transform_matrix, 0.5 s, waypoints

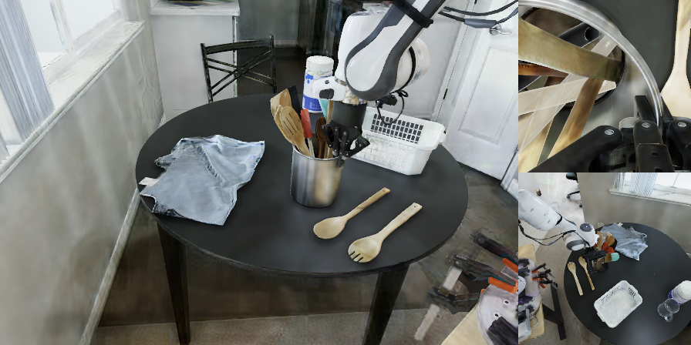R 536 36 144, 0 0 -100, -100 -5 0, 6. Camera 70 654 607, 65 -51 -56, -60 -80 2
matrix: 0.050 -0.999 0.004 0.536 -0.999 -0.050 0.001 0.036 -0.001 -0.004 -1.000 0.144; gripper: 0.006

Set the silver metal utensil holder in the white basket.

matrix: 0.042 -0.999 0.032 0.534 -0.999 -0.042 0.002 0.034 -0.001 -0.032 -0.999 0.202; gripper: 0.000
